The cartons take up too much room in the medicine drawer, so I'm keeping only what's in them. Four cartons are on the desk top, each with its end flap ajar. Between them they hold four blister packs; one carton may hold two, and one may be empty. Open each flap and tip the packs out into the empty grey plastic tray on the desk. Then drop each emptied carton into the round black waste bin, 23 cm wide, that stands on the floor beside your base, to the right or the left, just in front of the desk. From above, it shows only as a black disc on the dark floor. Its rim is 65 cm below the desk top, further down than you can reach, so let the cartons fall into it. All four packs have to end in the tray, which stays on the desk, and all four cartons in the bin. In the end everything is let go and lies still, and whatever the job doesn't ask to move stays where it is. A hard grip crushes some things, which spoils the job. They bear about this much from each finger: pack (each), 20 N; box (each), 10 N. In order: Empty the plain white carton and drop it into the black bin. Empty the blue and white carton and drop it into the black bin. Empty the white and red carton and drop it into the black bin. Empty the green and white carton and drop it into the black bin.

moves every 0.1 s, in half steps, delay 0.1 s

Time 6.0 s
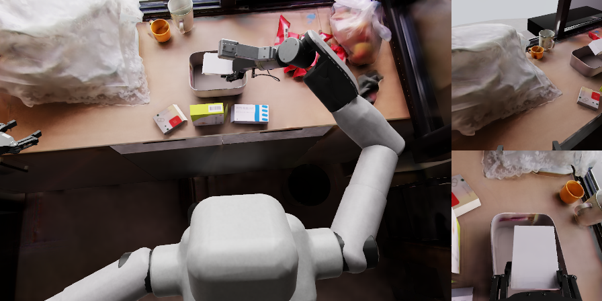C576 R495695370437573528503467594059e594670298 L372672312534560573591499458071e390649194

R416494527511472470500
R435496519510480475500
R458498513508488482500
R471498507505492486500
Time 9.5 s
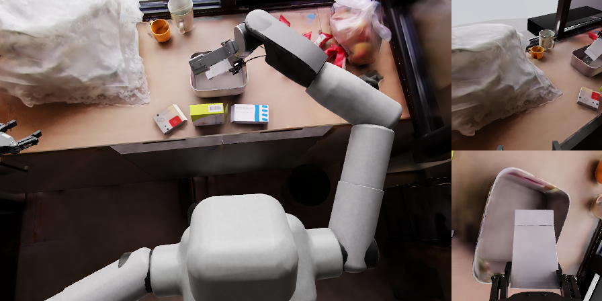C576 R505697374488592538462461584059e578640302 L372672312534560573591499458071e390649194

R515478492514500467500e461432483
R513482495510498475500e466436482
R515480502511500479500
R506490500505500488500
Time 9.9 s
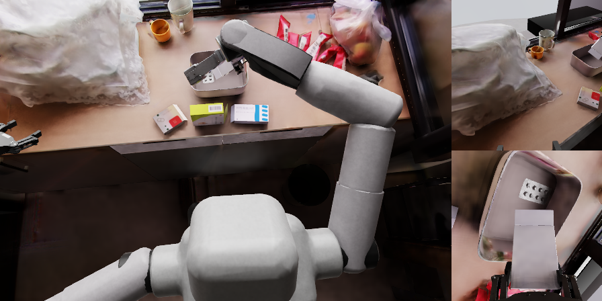C576 R508693373505589545455462581059e572630300 L372672312534560573591499458071e390649194

hold
hold
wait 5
R515480494502496510500
R528462489504490517500
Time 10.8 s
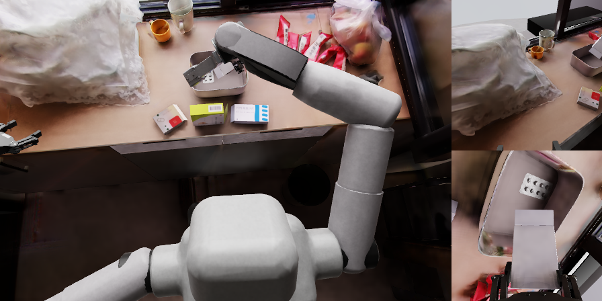C576 R509691372502589546453460579059e580629297 L372672312534560573591499458071e390649194

R561454479507484527500
R582458465506480532500e660502439
R606486453503480530500e669524418
R616508446504480526500
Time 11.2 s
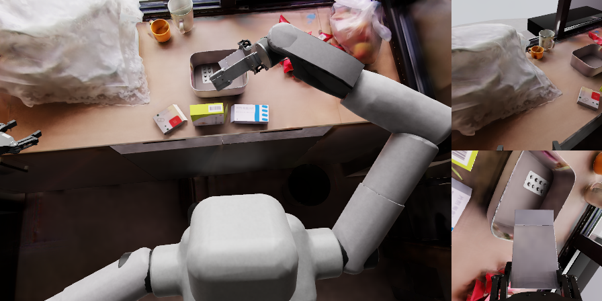C576 R523685366480585548451448570059e601632287 L372672312534560573591499458071e390649194

R616532438502484522500
R612540437501486518500
R609546433499488513500
R607548434496490509500
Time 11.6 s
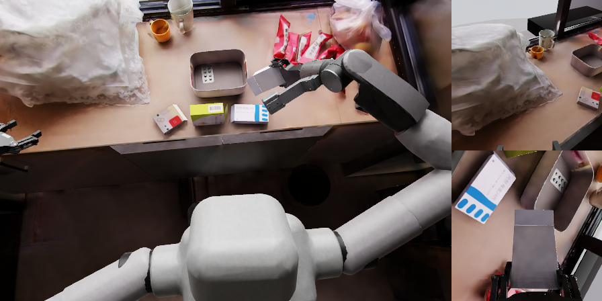C576 R548693351462581544448442562059e627646264 L372672312534560573591499458071e390649194

R604546430495490505500
R604544428495492503500
R601542427492492500500
R604542428489492497500
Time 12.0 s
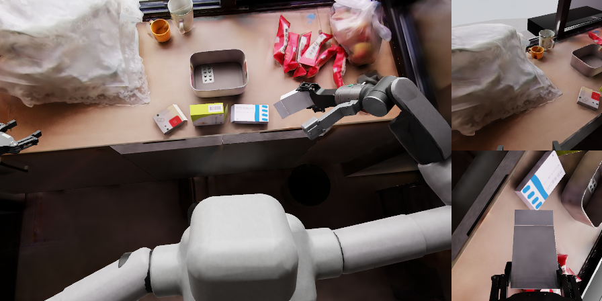C576 R566702337459583538443444561059e635656246 L372672312534560573591499458071e390649194

R602540431488492493500
R603542433485492491500
R603540435483492488500
R605540434480492486500e499480457
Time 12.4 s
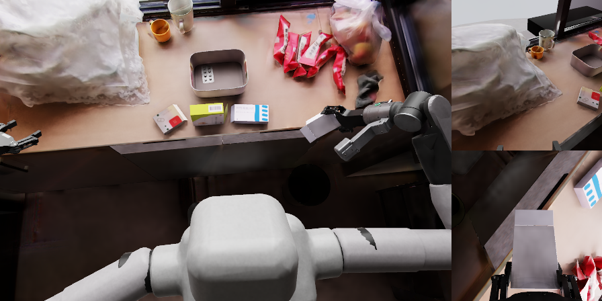C576 R588711322464590524433457561059e637662233 L372672312534560573591499458071e390649194

R604538437476490486500e500430469
R618550421466488478500e498400482
R625554415461486475500e491382498
R630550411458482471500e487374514
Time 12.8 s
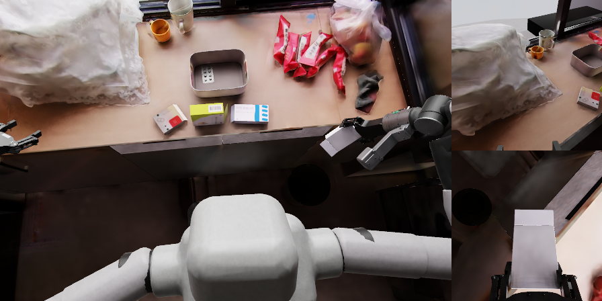C576 R604716313471595512427470562059e636653229 L372672312534560573591499458071e390649194

R614542422461484475500e486386524
R596534432463484476500e486402533
R564524453473488484514e485424531
R532514473483494492512e487448524
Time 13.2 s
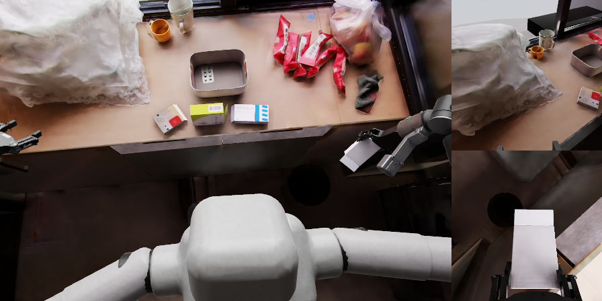C576 R618720305481598495421487560066e635642230 L372672312534560573591499458071e390649194

R509508487493500496508
R501502496
hold
hold
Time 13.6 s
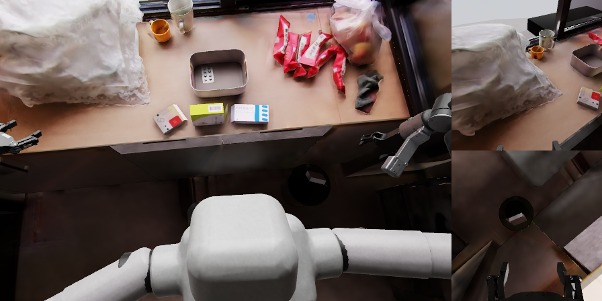C576 R619721304482598493420489560070e634638232 L372672312534560573591499458071e390649194

hold
R479504505502506508500
R459508510503514514500
R437510514505520521500e494482500
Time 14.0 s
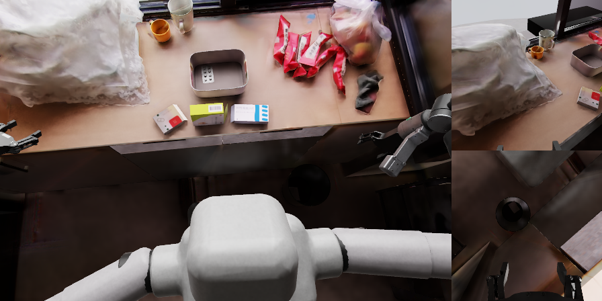C576 R615721305477597496424485564070e634638232 L372672312534560573591499458071e390649194

R420510518506524525500e494482500
R406510520501530529500
R388506528499534535500
R384500538494534534500
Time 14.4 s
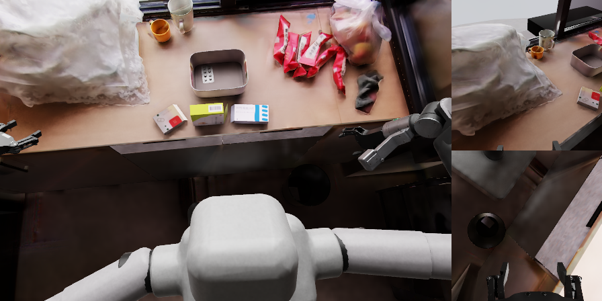C576 R595722311456589507447467578070e634639233 L372672312534560573591499458071e390649194

R383496542490530533500
R380484547486526533500
R382478548481526532500
R384468554478524528500
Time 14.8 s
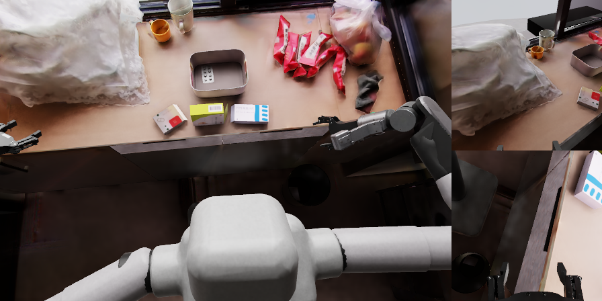C576 R571719321439579511474468591070e635654241 L372672312534560573591499458071e390649194

R386464556476522527500
R383454560476522527500
R387452558473520525500
R403456549476516520500
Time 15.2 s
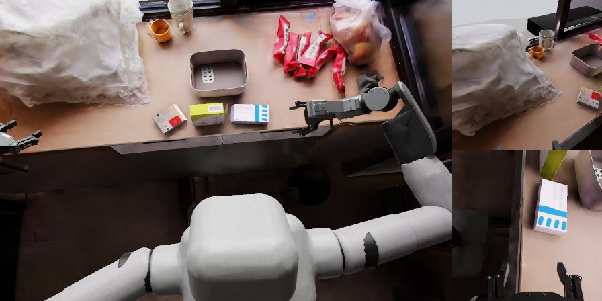C576 R550713332429570507496487599070e631676254 L372672312534560573591499458071e390649194

R423468538479514516500
R447478526484510510500e478504545
R463488518489506507500e489488530
R486494512
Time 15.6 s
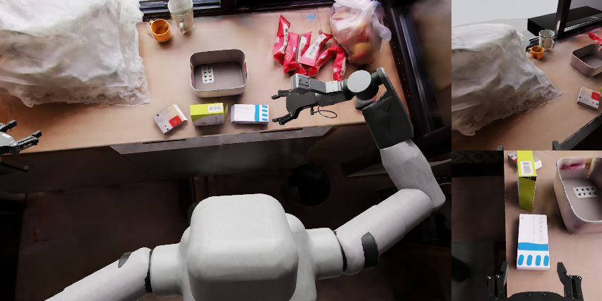C576 R538709338424565504505499600070e625683265 L372672312534560573591499458071e390649194

R495496503
hold
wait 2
R486520501
R476540502
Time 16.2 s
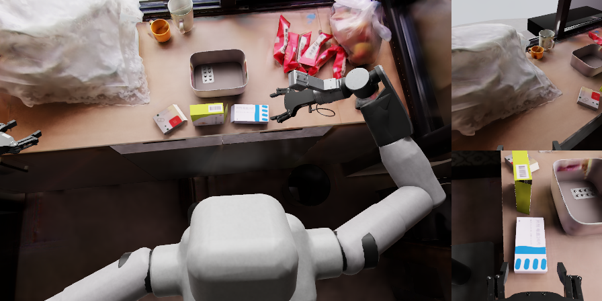C576 R536711339424565505505499600070e624683266 L372672312534560573591499458071e390649194

R473550499
R477548498
R481542497e497498505
R483538498e500494506
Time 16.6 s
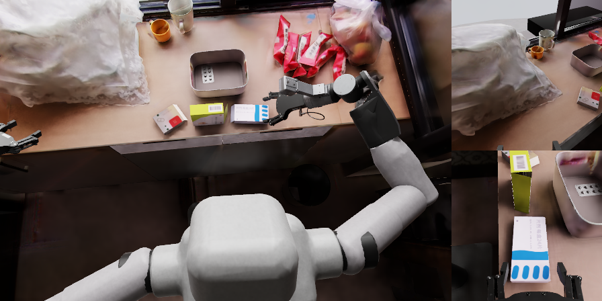C576 R531719338423564504505500600070e623686267 L372672312534560573591499458071e390649194

R492532500500500498495
R492528502500500500495
R494518500500498500495
R498508499500498500495
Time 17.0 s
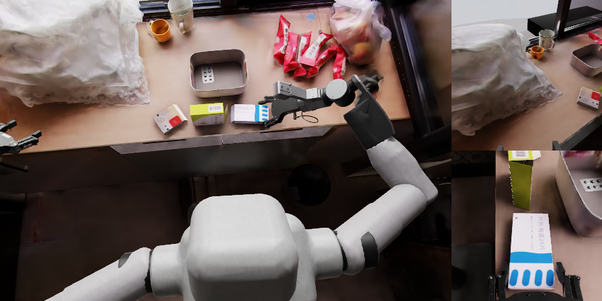C576 R530724339424565504505500600065e622686267 L372672312534560573591499458071e390649194

R500500498500500500495
R500500498500500500495
R500502500500500500495
hold
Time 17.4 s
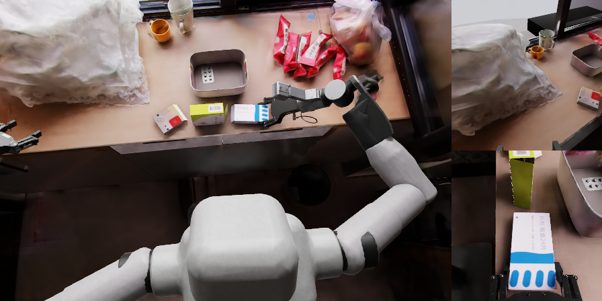C576 R530724339424565504505500600059e622686267 L372672312534560573591499458071e390649194

hold
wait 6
R516476504502498501495
R529452509504496501495
R535416524509496502495
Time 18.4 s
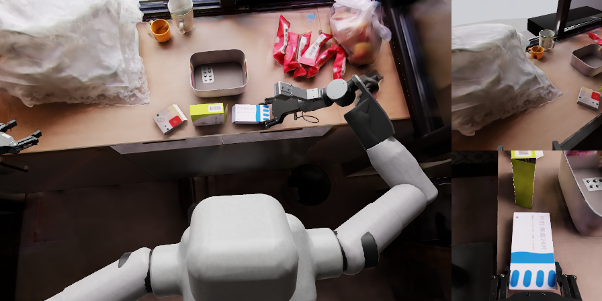C576 R534719339423564503503499600059e622684269 L372672312534560573591499458071e390649194

R533394533513494503508
R501390553515494500500
R470396569514494497500e463460573
R425418572513492493500e439454594
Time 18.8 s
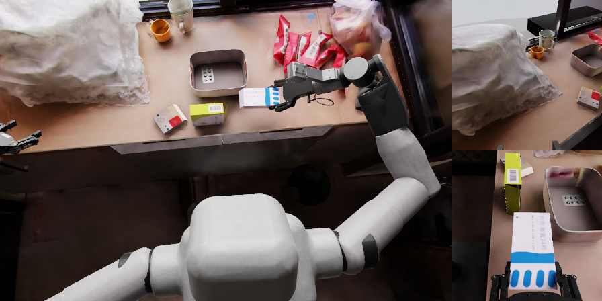C576 R532700350424565505499491600059e616678279 L372672312534560573591499458071e390649194

R408438577511492487500
R392458569509490485500
R384468564508492483500
R380478557507492478500e387424574
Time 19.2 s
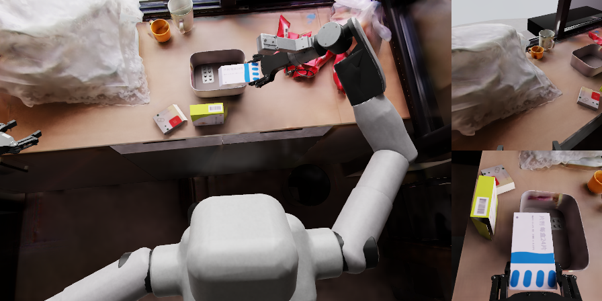C576 R515695364432573505493486599059e600669294 L372672312534560573591499458071e390649194

R379484551508492475500e375414562
R396488547514494472500
R406492538514496472500
R432494523509498479500
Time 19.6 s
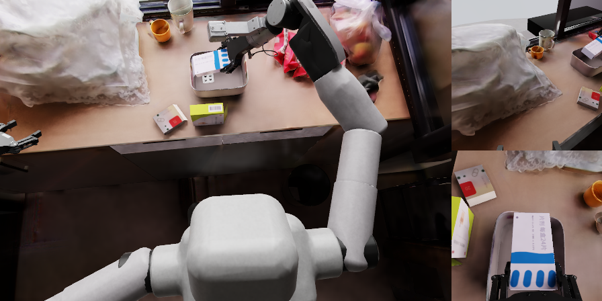C576 R494694374447584508487482598059e578657304 L372672312534560573591499458071e390649194

R452494512507498486500
R479496507502500493500e467468500
R490496501e489476499
R506496507
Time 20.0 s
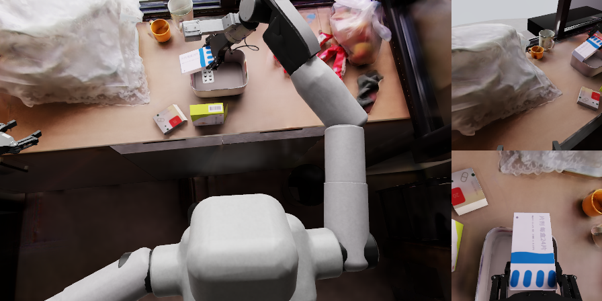C576 R488694375452587510486481597059e567652305 L372672312534560573591499458071e390649194

R500494500
R498496499
R498496499
hold
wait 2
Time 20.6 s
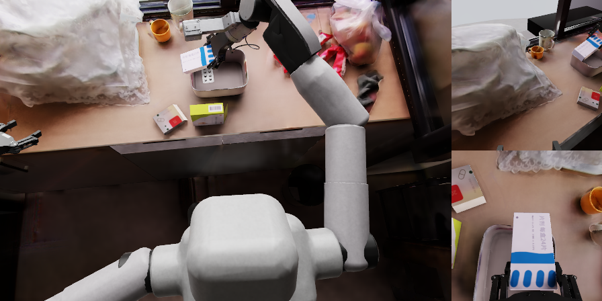C576 R488694375452587510485481597059e567651305 L372672312534560573591499458071e390649194

hold
R511512501501500496500
R519522503502500491500
R524524504
R525520502
R525522502e526494498
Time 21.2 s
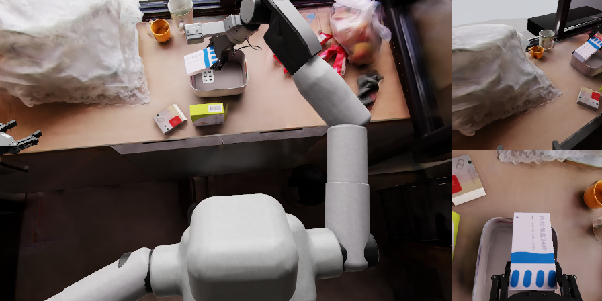C576 R491697376455589511485480597059e569651305 L372672312534560573591499458071e390649194

R525526502e524492498
R530524505
R526522504
R535512501
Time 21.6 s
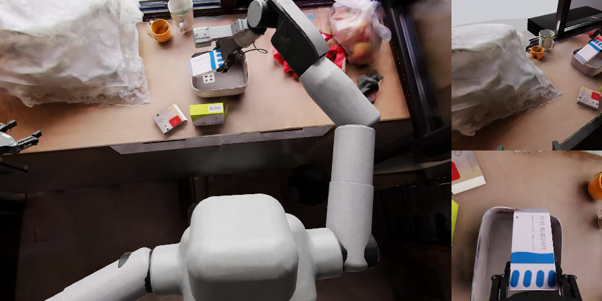C576 R496701376455589511485480597058e574650305 L372672312534560573591499458071e390649194

R546500503
R544488501506500490500e527468491
R534482497512498483500e518454489
R526472496518494473500
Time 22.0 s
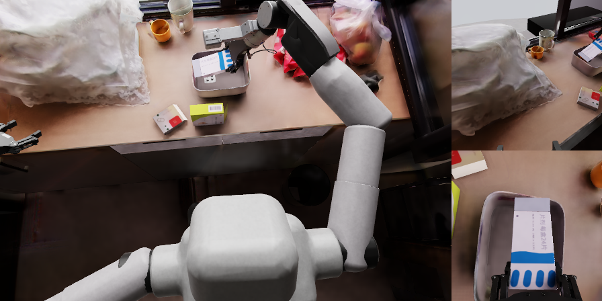C576 R503701376460591514482478596058e578647303 L372672312534560573591499458071e390649194

R521470495521494468500
R514468490522492466500
R511468487524490463500
R512466489524492463500e478428479
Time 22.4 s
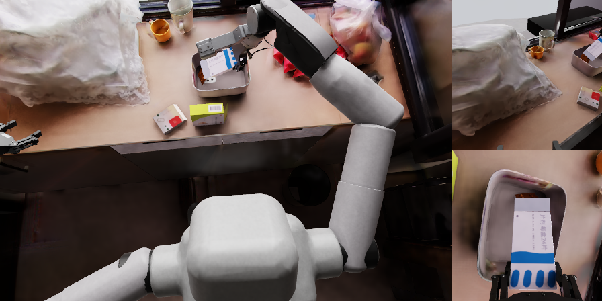C576 R508695375482595528471468590058e577637301 L372672312534560573591499458071e390649194

R511466487524492465500e473426476
R517464494524492465500
R513468493521492468500
R508478492516494475500
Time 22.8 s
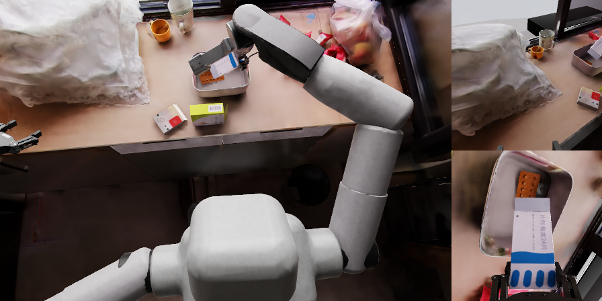C576 R511689373503591542458463583058e573625297 L372672312534560573591499458071e390649194

R504484493512496481500e474458478
R503492497506498490500e480468485
R503490503505500495500
hold
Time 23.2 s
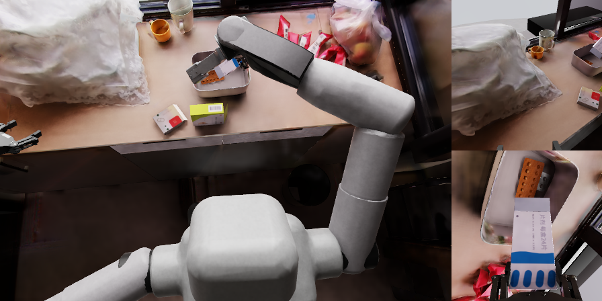C576 R512687372510588547454462580058e571620294 L372672312534560573591499458071e390649194

hold
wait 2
R515482492502494508500
R530464486504488516500
R562456474508482523500
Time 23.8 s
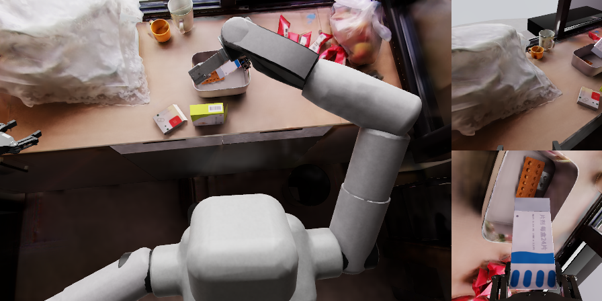C576 R514684371504588548453459578058e580619291 L372672312534560573591499458071e390649194

R583460462509476527500e661502435
R605488451508476525500e670526420
R614512444507478521500
R610534437504480516500
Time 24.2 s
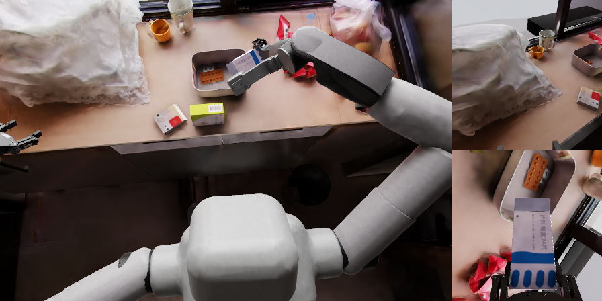C576 R533681362480583552447446565058e608624277 L372672312534560573591499458071e390649194

R606538436505484513500
R601540433504486509500
R598542432502486508500
R598540430499488504500e562618396
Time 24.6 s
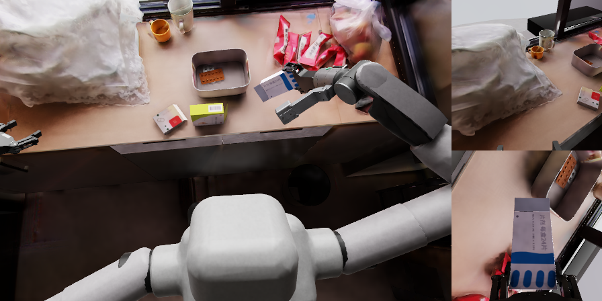C576 R554689348469580551442442557058e629642257 L372672312534560573591499458071e390649194

R597540428499492502500
R595540428497492497500
R595542428494492493500
R597540434493494489500
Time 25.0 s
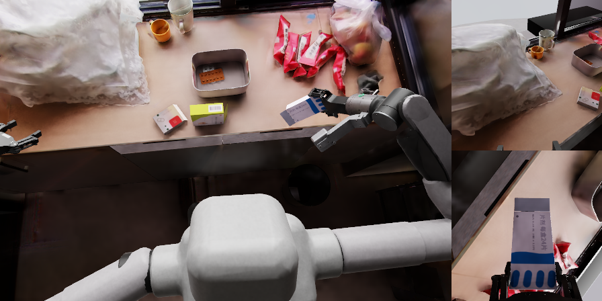C576 R575698333469583545435446554058e636662238 L372672312534560573591499458071e390649194

R597544436492496484500
R598544438488496478500e495506433
R600550438485498475500e499462432
R608558429478498469500
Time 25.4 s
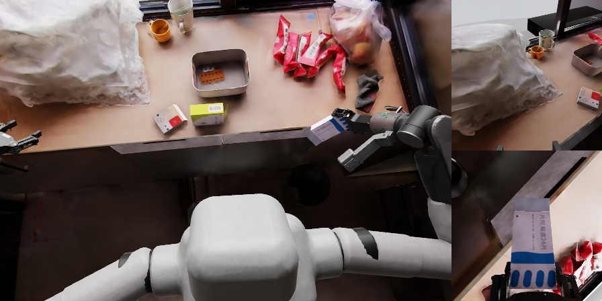C576 R595706321480590539426460554058e636667225 L372672312534560573591499458071e390649194

R609558425473498466500
R592546433475500467500
R578536441478500470500
R555522455482498480500
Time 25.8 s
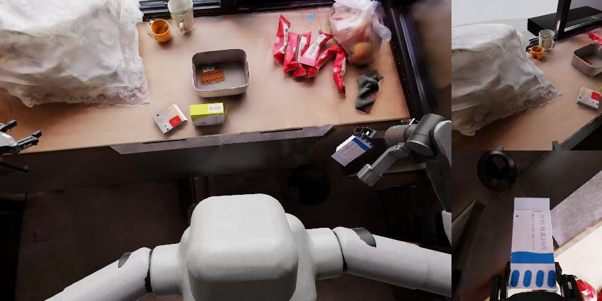C576 R614715309501597525419486557058e635656217 L372672312534560573591499458071e390649194

R537514468488500485500
R520508482494500491514
R506502492498500499513
R501498498500500500508e498478499
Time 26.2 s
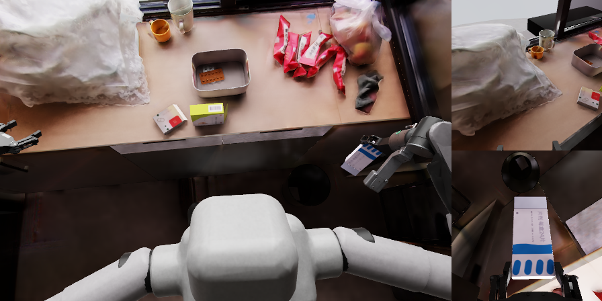C576 R618716305507598520418494557069e634651216 L372672312534560573591499458071e390649194

Re498478499
R505502495
R503502497
hold
